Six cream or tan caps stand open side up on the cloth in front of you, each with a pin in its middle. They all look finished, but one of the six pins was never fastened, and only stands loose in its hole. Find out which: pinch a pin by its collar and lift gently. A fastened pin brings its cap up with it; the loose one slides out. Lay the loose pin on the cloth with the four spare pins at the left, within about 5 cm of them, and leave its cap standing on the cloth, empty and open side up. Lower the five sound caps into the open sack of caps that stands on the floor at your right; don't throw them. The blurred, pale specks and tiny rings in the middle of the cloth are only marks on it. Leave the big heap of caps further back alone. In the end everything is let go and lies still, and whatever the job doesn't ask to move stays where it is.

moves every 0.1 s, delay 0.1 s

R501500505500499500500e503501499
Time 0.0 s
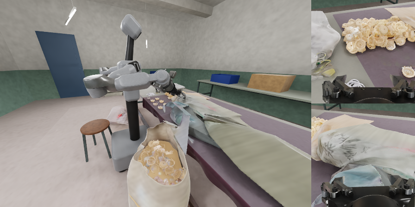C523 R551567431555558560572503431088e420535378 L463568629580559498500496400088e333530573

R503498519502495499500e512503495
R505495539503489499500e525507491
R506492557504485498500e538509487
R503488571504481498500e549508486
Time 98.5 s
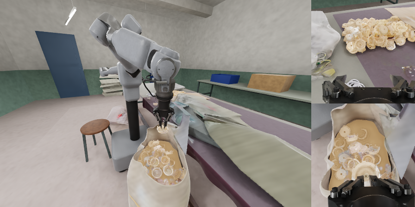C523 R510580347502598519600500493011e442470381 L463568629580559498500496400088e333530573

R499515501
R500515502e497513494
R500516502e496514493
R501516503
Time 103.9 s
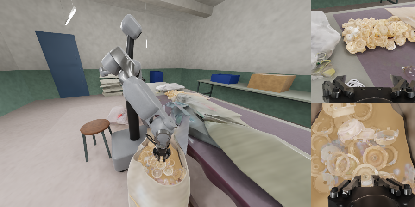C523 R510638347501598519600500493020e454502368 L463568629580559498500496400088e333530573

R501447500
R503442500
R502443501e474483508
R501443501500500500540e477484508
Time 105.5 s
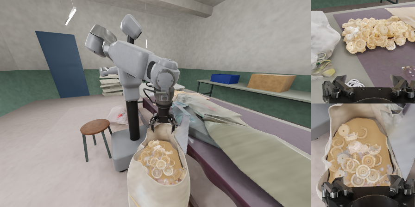C523 R511587347502598519600499493086e436483376 L463568629580559498500496400088e333530573

hold
hold
hold
hold
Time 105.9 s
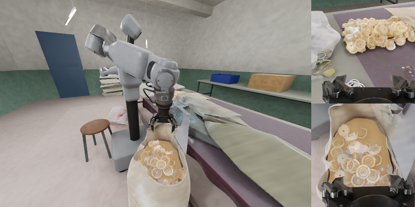C523 R510587347502598519600499493086e436483376 L463568629580559498500496400088e333530573

hold
hold
hold
hold
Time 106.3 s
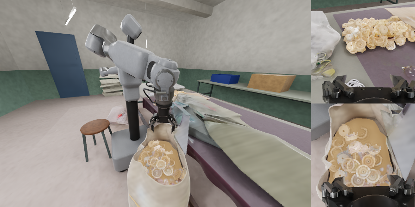C523 R510587347502598519600499493086e436483376 L463568629580559498500496400088e333530573

done
